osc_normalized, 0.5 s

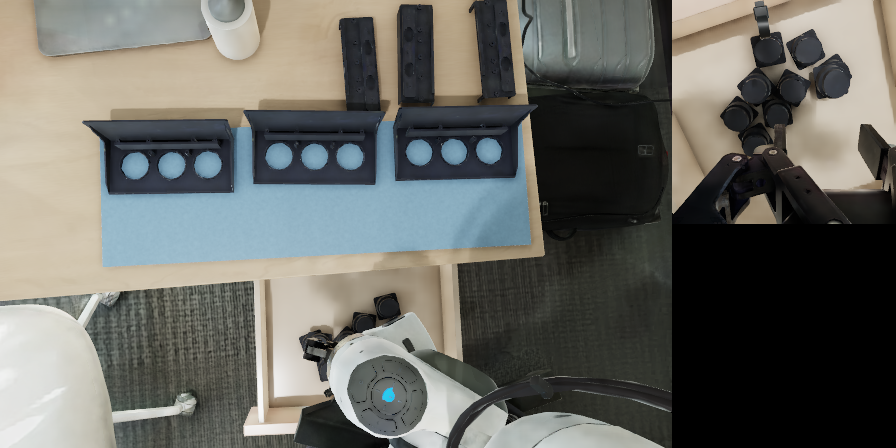R 383 180 -50, -4 5 -100, 48 88 2, 56. Camera 525 199 793, 6 -6 -100, -24 -97 4

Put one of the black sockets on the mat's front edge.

[0.032, 0.106, -0.186, 0.055, 0.094, -0.454, -0.30]
